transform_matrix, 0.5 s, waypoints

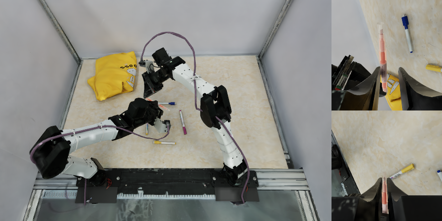R 361 91 150, -5 76 -64, 66 -46 -59, 8. L 305 41 137, 61 -59 -53, -47 27 -84, 27. Camera -186 -51 941, 50 5 -86, 1 -100 -5
right matrix: 0.749 0.661 -0.048 0.361 0.454 -0.459 0.763 0.091 0.483 -0.593 -0.644 0.150; gripper: 0.008
left matrix: -0.638 -0.466 0.614 0.305 -0.763 0.273 -0.586 0.041 0.105 -0.842 -0.530 0.137; gripper: 0.027

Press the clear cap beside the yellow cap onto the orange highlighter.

right matrix: 0.751 0.660 0.009 0.364 0.426 -0.495 0.758 0.091 0.505 -0.565 -0.653 0.148; gripper: 0.000
left matrix: -0.645 -0.451 0.617 0.277 -0.756 0.259 -0.601 0.055 0.111 -0.854 -0.508 0.161; gripper: 0.028
